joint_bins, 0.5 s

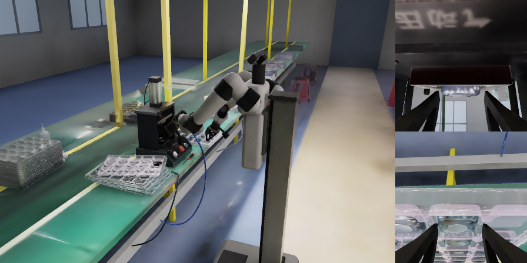R joints -16 79 -40 -94 -102 -26 -4, 385 -449 19, 43 -3 -90, 6 100 0, 47. L joints -40 4 -62 -79 -101 -16 -63, 559 -110 121, 71 0 -70, 1 100 0, 48. Camera -353 1619 867, 35 -87 -34, -93 -37 0

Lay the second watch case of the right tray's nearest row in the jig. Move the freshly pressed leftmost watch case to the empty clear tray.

128 127 129 129 127 127 129 135 129 126 127 130 125 130 127 120
